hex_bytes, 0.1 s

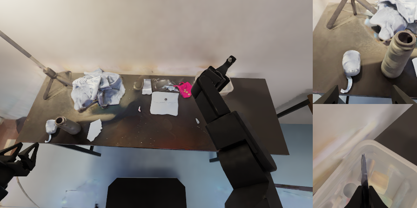R 281 570 399, 52 68 52, 68 4 -73, 7. L -453 510 83, 0 50 87, 100 0 0, 55. Camera 659, -1 90 43, 100 2 0

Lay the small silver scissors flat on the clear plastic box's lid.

7EC80081B800800800FBC800800800800800800715
